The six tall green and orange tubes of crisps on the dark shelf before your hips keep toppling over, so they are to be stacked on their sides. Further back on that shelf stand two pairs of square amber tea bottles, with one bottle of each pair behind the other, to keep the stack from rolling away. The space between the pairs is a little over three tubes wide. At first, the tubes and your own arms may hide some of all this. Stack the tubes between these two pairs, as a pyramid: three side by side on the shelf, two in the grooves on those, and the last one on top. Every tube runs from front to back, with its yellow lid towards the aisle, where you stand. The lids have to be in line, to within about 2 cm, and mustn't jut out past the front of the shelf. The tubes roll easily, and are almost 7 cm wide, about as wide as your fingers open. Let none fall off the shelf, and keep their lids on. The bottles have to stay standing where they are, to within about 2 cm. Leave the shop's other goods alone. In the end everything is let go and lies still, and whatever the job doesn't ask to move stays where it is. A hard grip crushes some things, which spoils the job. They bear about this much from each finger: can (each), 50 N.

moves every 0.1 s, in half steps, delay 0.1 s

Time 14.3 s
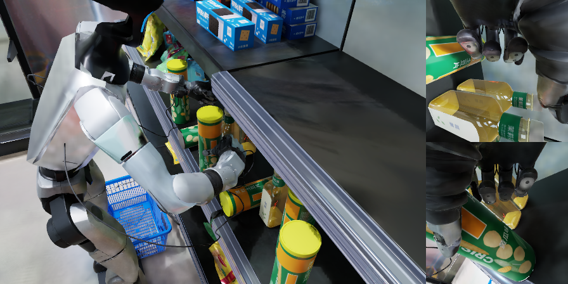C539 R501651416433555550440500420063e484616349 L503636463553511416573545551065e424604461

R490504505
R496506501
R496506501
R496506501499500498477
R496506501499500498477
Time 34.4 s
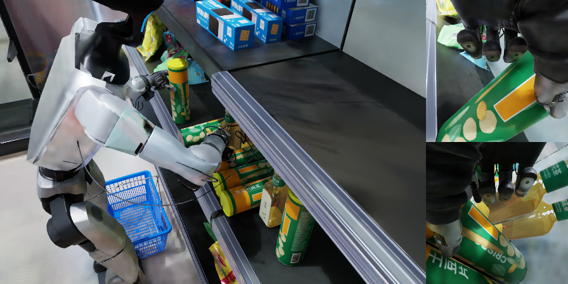C539 R514658426567573516538485409062e492609361 L464643498576564489514501599058e405599455

R476462495 L503464490504502501490
R461450490507502504500 L507448464512510502490
R460450486510506507500 L510444440520518502490
R467452471526522518500 L514440406531532501490
R471454458538534526500 L519440381537542501490
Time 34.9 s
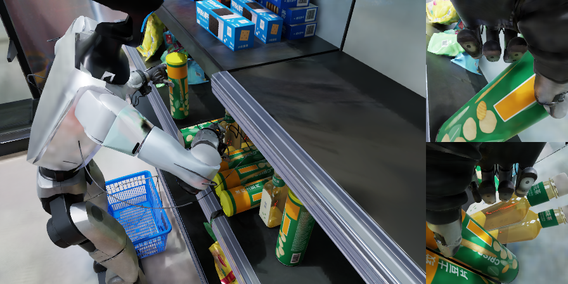C539 R510651423566574516535489407062e492607355 L464634492574567489521492597058e401593456

R486460443549550532500 L518440363540548498490
R497458443557558534500 L518440357541552496490
R508464438559564534500 L515446354538556493490
R515468436559566533500 L513450353536558492490
R519472431558568528500 L512458351534562491490
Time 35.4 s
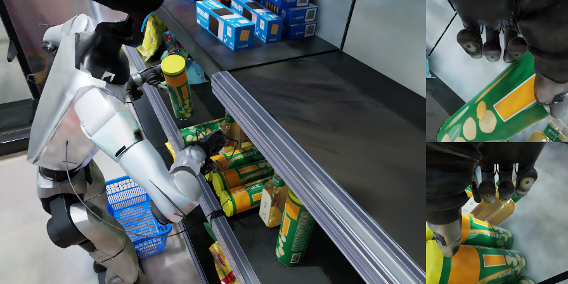C539 R506648407552583518493525403062e483610339 L468622464569570482554465577058e396587455

R523478425556570528500 L512464349534564491490
R524480420553574524500 L518472351535570488490
R524484413551574524500 L522478352538574486490
R522486408549576523500 L532492359542574486490
R518488405547576523500 L542504369546572487490
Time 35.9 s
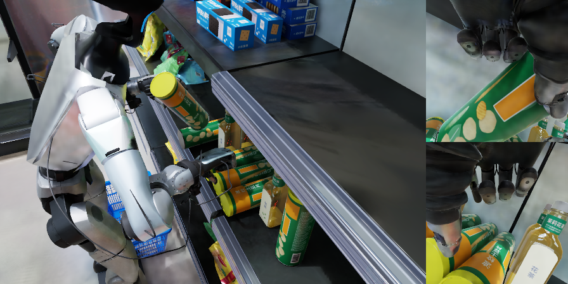C539 R508647389545585526439551439062e472613332 L474615433561572468579445527058e401590458

R519488403546578522500 L558520386552568487490
R518490401546578522500 L568536401557564490490
R520488399546576522500 L580548422563556492490
R523488396548576521500 L586556436567550493490
R528486394551574518500 L591564454573544495490
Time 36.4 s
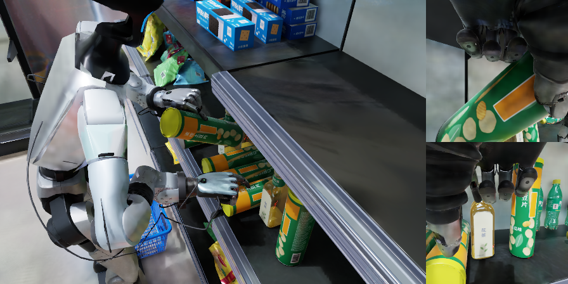C539 R508648369544585528411545503062e460616329 L491620410553580472569440460058e424602462

R531486390552572516500 L596568466576538496490
R539484393555566510500 L594570480576532496490
R542486396558560509500 L594568487575530493490
R549492415553550506500 L581564495568524496490
R552496432545540503500 L573556501560520495490
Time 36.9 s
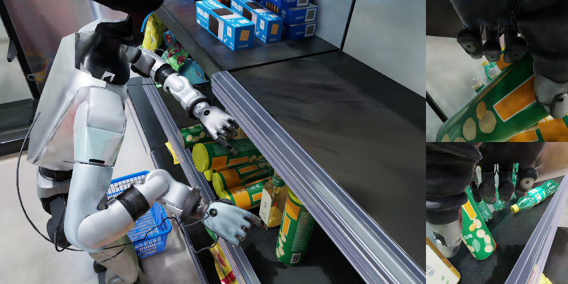C539 R515647350552576539425518563062e448619331 L512633403554584506548475416058e453601458

R550500459535528502500 L557546505547514496490
R544504473526522504500 L549536502537510495490
R525506487511512503500 L530516499521506494490
R505508491503504503500 L518500495508504494490
R494508494 L511488491500502494490
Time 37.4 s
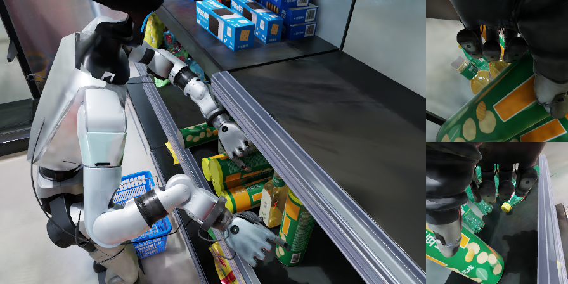C539 R525646345560566546439500579062e454624336 L521644404555579526540502408058e465598450

R495502496 L512484489498502493490
R495502496 L512484487498502493490
R495502496 L513482485498502493490
R497500497 L509486490497500495490
L506492494
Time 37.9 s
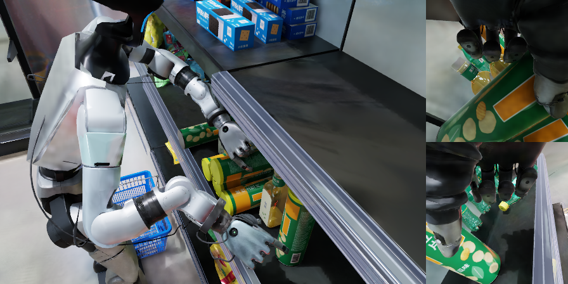C539 R524647345559566546439499579062e453623336 L522643404557578526539502408058e465598450

L504494495
L501496496
hold
hold
hold
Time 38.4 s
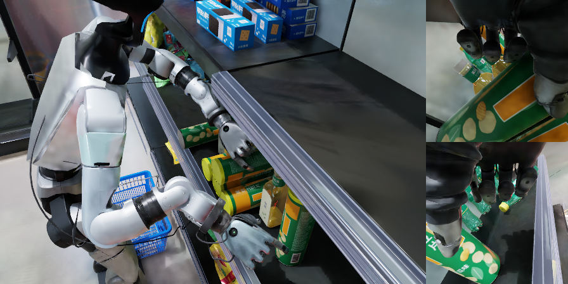C539 R524647345559567546438500579062e453623336 L523642403558578526539501408058e466598449

hold
R519500514 L506512502
R539500531 L511526503
R549506540 L517534507502500499490
R547512539498502506500 L515536513
R538512532498500508500 L512530514
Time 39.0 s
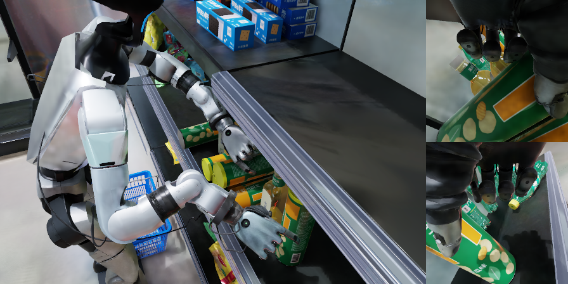C539 R532645350560565547438501579062e460624339 L524646402558578524539500408058e467599446

R533512529498500506500 L509526513
R525512522 L505516510
R523508520 L502510507
R512506514 L501504504
R505504510 L499504502
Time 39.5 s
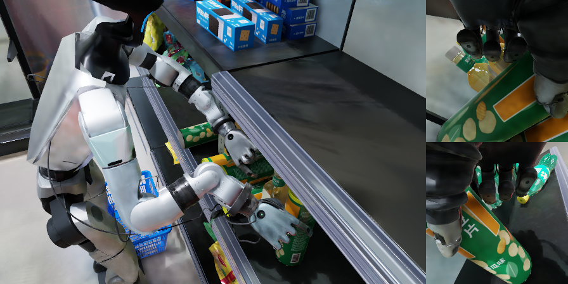C539 R538647355558567546438500579062e468624344 L526649404558577526540501408058e468600443

R502502507
R503500505 L499504502
R503500505500500500477 L499502502502500501514
R501498504502500501477 L500502500502500501509
R501500504502500501481
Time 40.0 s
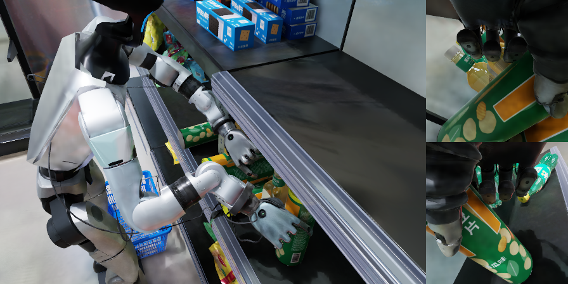C539 R539647355558567546438500579061e469624344 L526650404558577526539501408060e468599443

R501500502500500500481 L496504501
R501500502500500500481 L495504503
L496504501
L497504503
L497504503
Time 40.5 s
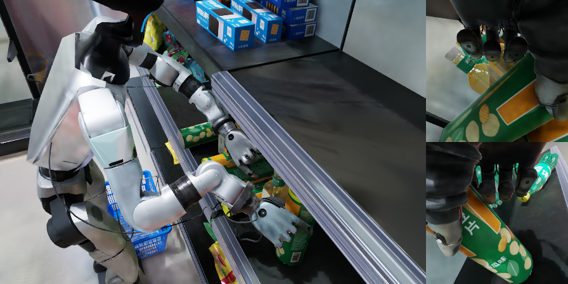C539 R539647356558567546438500579061e469624345 L526649404559577526539501408062e468599443

L497504503
hold
hold
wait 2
R500480500497498497490 L489480495
R500460500495494496490 L478462489
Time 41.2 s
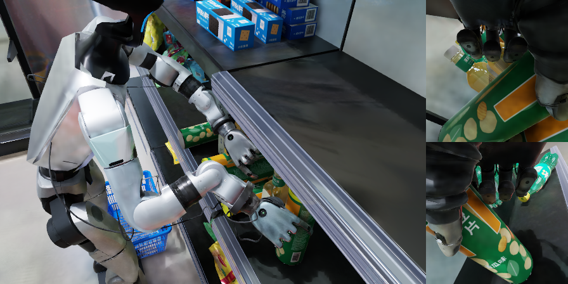C539 R539647356558568546438500579061e469624344 L526650404558577527540502408062e467599444

R505436504481484488490 L467446486496502499500
R513420504467474477490 L462440482495502496500
R514412515451462468490 L448442507494504494500
R514408523441452466490 L434444530492506491500
R510408536434448461490 L423464562496508493500
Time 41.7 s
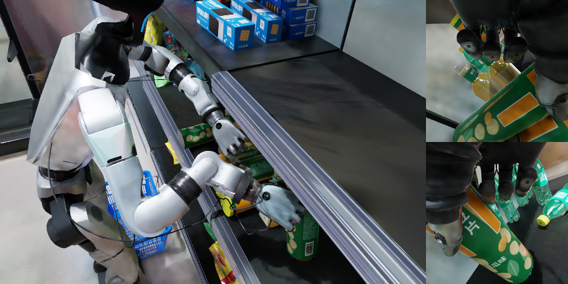C539 R541634355559570540427524564061e472618337 L516641407558577528539503408062e461596455

R506412544432446461490 L419480576500510494500
R500422554434446463490 L420500591505510497500
R497428558434446463490 L427510597510508501500
R490436566434446463490 L435518604513504504500
R485440571434444461490 L439524611515502507500
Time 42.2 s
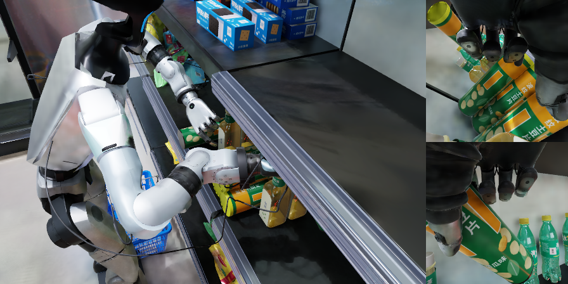C539 R543617363563572529424564508061e475604328 L498641429558576530537508407062e444588470

R479452577434444463490 L452534617517500507500
R474462580433444465490 L467538624519496508500
R467474582431444465490 L490544610517492505500
R463486581431444466490 L506546598518488503500
R461504582430444470490 L518546572516490503500
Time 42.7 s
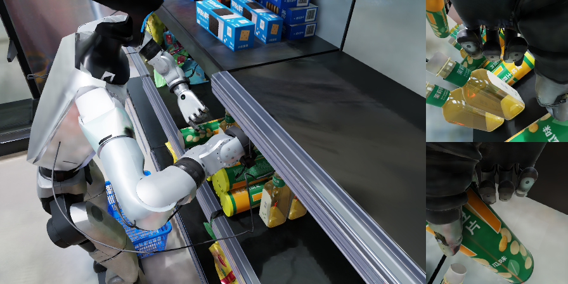C539 R539607380570568524453568444061e478596327 L491649453553575539538521410062e439584472

R459514581427446472490 L523540555514492502500
R455534580426446475490 L514526536510494501500
R453550578425448479490 L501514523506496502500
R455572574423450485490 L495504515e508492500
R456584570422452487490 L496502507e508492500
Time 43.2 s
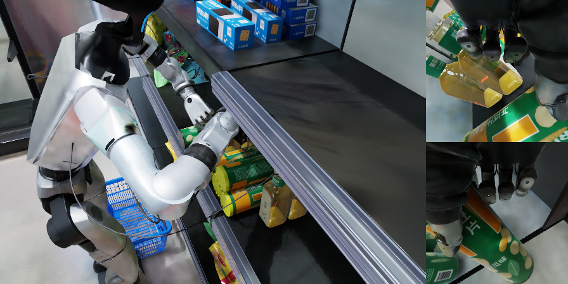C539 R530611400572566520498530405061e485597333 L494655460551573545541526412062e442589470

R459596561423456491490 L496502507
R463600554423460493490 L495504511
R473596540433468494490 L502498509
R483590528440476497490 L502498507
R497572516457486497490
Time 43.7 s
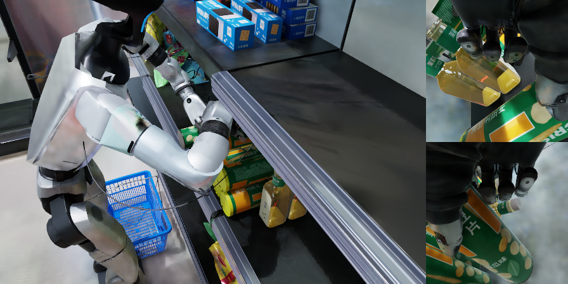C539 R519630417571570508534476409061e495600351 L494656461550573546541527413062e443588470

R502554513467492498490
R508526507484498497490
R511506503e498508512
R510490503
R509486505504504499490
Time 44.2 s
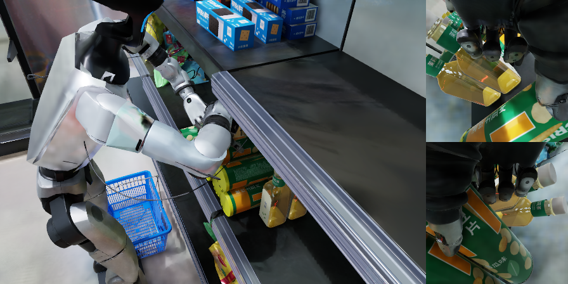C539 R518641419571570497540457419061e496602360 L494656461550573546541526413062e443588470

R507482511506504500490
R505484510506502500490
R506488508506502500490
R503492505
R503494505
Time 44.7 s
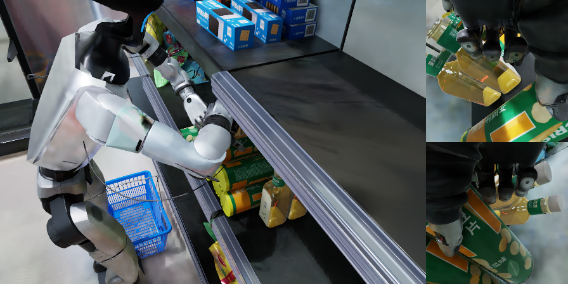C539 R519639420572570498538458418061e496602360 L494656461550573546541527413062e443588470

R501496502
hold
hold
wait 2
R505514504 L496518505502500501500
R511526505501502498490 L494536513504500501500
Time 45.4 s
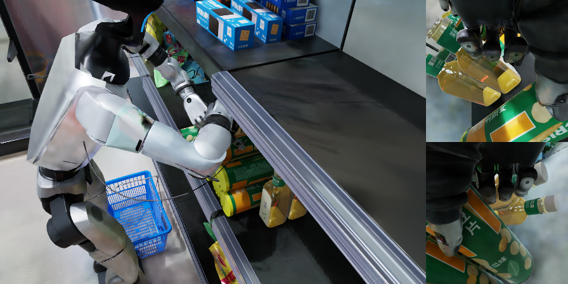C539 R519639420571570499539459417061e496602360 L494656461550573546541526413062e443589470

R518534503 L493546517
R515536500 L488548517
R512530502 L489540515
R510528501 L490534514
R505520497 L491520510
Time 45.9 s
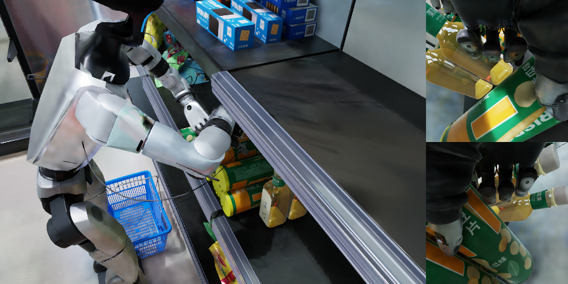C539 R522644421572570498537460416061e495604362 L493664463550573547542527413062e446596466

R501514496e506488500 L491512503
R499508498e506486500 L493508496
R497508497 L494506494
R498510493498500501514 L493506496499502502477
R499506496498500499507 L494506494499502502477
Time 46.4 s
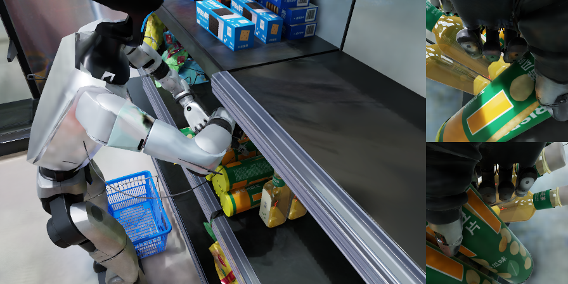C539 R522646422572569499538459417061e496602362 L493665464550572548542528414060e446597464

R501504496498500499505 L494506498501502502484
R499504496 L495504494499502502484
R499504498 L495504496499502502484
L495504496
L496504499
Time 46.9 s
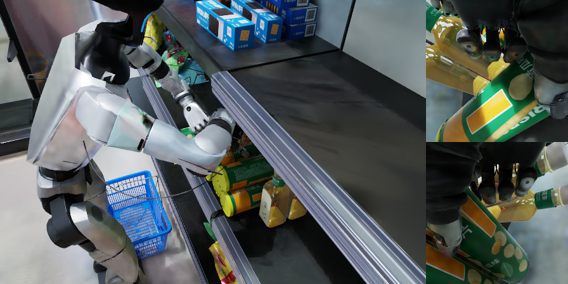C539 R522646422572569499538459417062e496602362 L493665464551572548542528413059e446597464

L497504497
L497504497
L497504497
L497504497
L497504497
L497502497
L497502497
L497486497
L496470501499498502490
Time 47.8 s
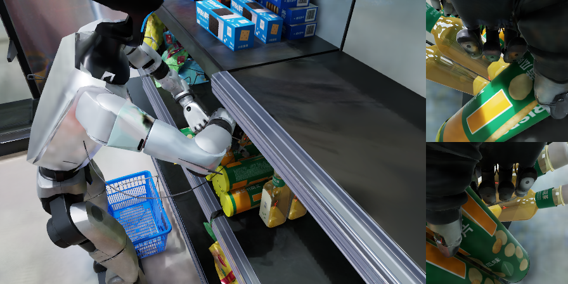C539 R522646422572569498538459417062e496602362 L493665464551572547541528413059e446597465

L491454495493492504490
L495440494487484502490
L493434489475470505490
L486432483465458510490
L487434475458448514490
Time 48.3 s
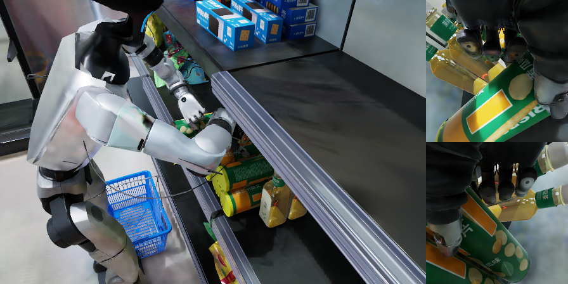C539 R522646422572569498538459417062e496602362 L487657465539579547548526416059e440587471

Re504488499 L492434470454442515490
Re506486500 L498436466451440517490
L502436467452440519490
R499504498 L505438468452442521490
R501502496 L505442468451442523490
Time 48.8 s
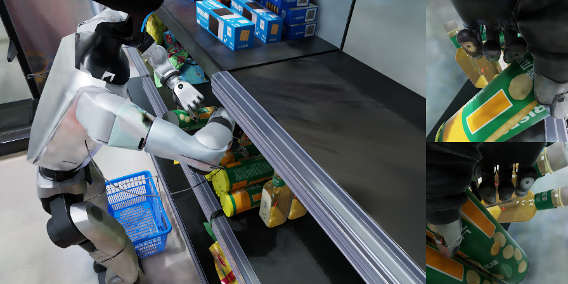C539 R522646422572569499538459417062e496601363 L481647460505596528576515437059e434578474

L507446469451444525490
L507450469451444525490
L509454469450446527490
L509460471450448529490
L510464474448450528490
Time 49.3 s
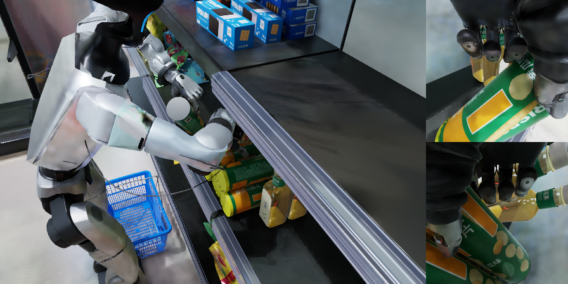C539 R522646422572569498538459417062e496601362 L479639454477597490593518467059e431573474

L508470475447450530490
L505474476447452530490
L504476478445454531490
R487482502 L506480479443454531490
R474466505 L506482479441454530490
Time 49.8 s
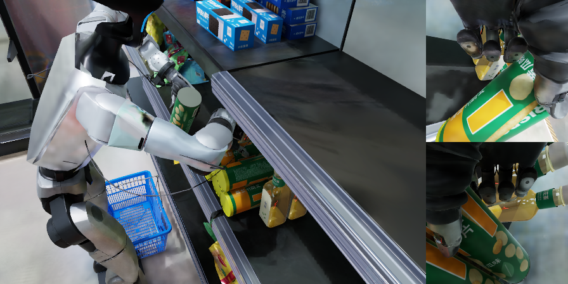C539 R522646422572569498538459417062e497600362 L478636448466576445593535490058e430573474

R466454502503498503500 L507486483443456529490
R465450500506498506500 L507486485441458528490
R467438486519492514500 L508486488439458528490
R465426477528486523500e496466432 L508486488439458528490
R459420477546476533500 L508488488440458526490
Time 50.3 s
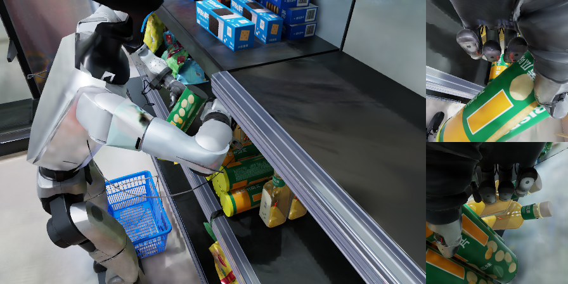C539 R517636419569572503540465415062e497597356 L476635443474535410583556498058e429578474

R447422490561466539500 L507490490440460526490
R437424500564456543500 L509494490437462527490
R431422506564450538500 L511494491437462527490
R422428510553444533500 L512496493440464526490
R414438507543440530500 L514496494442466524490
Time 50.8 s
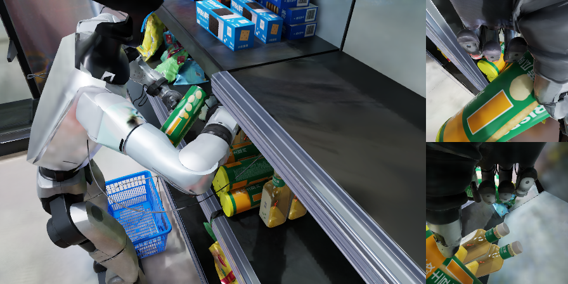C539 R507621416539577550566515426063e493593341 L476635439500487401571570491058e427584472

R412458507527442521500 L516496494447470522490
R417478504515446513500 L516496494454474520490
R432496504505456506500 L516494496462480514490
R443508503498466501500 L514494496469484512490
R468512501496482499500 L511492499482490505490
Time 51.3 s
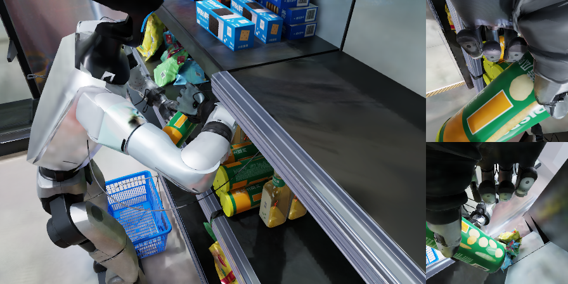C539 R490614419505570572586534461063e493593343 L478636436524456413561576478058e426589471

R484508497498492499500 L508492502489496501490
R494504498 L506490502
R496504499 L504490501
R498504499 L506490502
R498504499 L506490500
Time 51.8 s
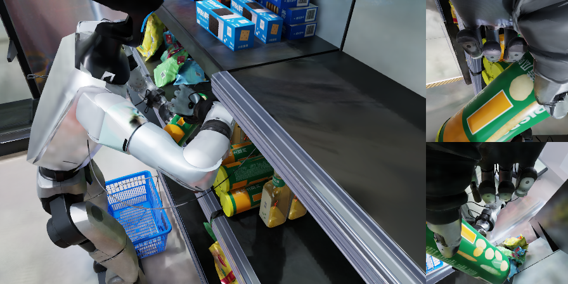C539 R487615420502570571588532465063e494594344 L478636436527452417560576476058e426590470

L504492499
L502494499
hold
hold
hold
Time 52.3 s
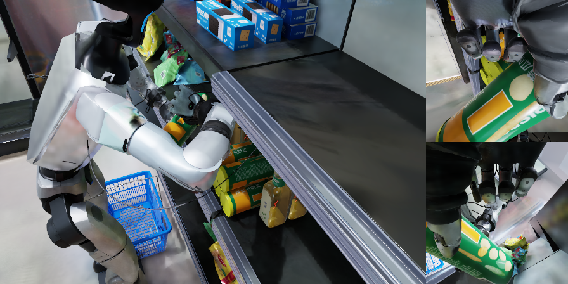C539 R487616419502570571588533465063e494594344 L479635436527451417561575475058e426590470

hold
R493524508502502501500
R487548517504506499500
R487554517503506497500
R492544512502504494500
R493534508
R494530506
